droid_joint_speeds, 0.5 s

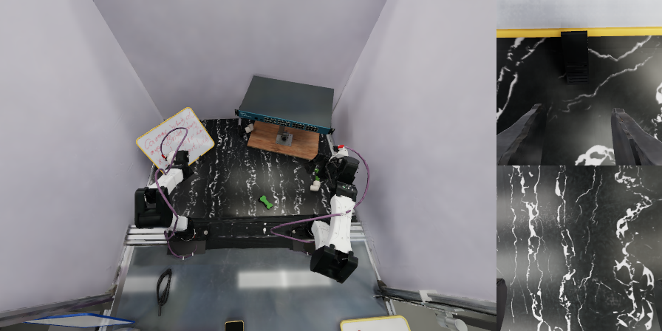R joints -21 46 42 -30 -31 11, 263 -308 209, 85 21 -48, -1 -91 -42, 90. L joints 2 83 43 -20 -25 -35, 304 367 48, 43 44 -79, 70 -71 -1, 38. Camera -157 6 965, 49 0 -87, -1 -100 -1

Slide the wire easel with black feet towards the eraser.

[0.00, 0.00, 0.00, 0.00, 0.00, 0.00, 0.00, 0.03, 0.06, -0.01, 0.08, 0.01, 0.04, 0.58]
